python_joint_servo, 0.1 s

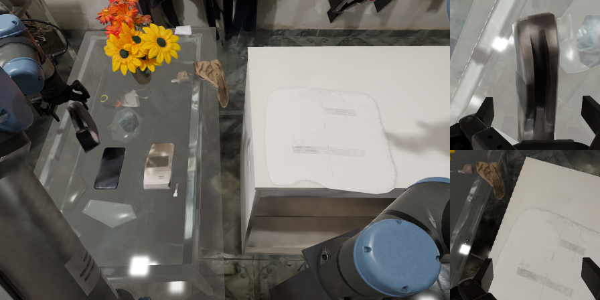R joints -73 -54 -112 -77 82 15, 372 -375 469, 46 -2 -89, -3 -100 1, 88. L joints -81 -129 -85 -57 90 -3, 705 280 78, 0 0 -100, 20 -98 0, 87. Camera 19 -13 749, 49 -16 -85, -33 -94 -1
right.servo_j([-1.282, -0.943, -1.963, -1.345, 1.425, 0.264])
right.gripper.move(0.088)
left.servo_j([-1.414, -2.244, -1.478, -0.989, 1.576, -0.061])
left.gripper.move(0.087)

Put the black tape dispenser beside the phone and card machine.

left.servo_j([-1.415, -2.266, -1.488, -0.957, 1.575, -0.062])
left.gripper.move(0.088)
